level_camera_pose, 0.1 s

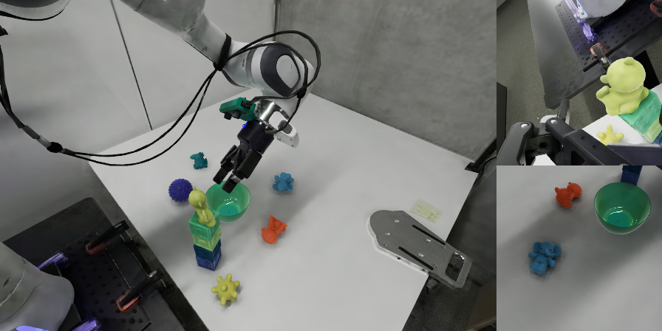R -62 411 374, -58 53 -62, -34 54 77, 88. Camera 706, 0 68 73, 100 -1 0
R485603344442553438466554577088

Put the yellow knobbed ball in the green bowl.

R498607335437567461492544589088
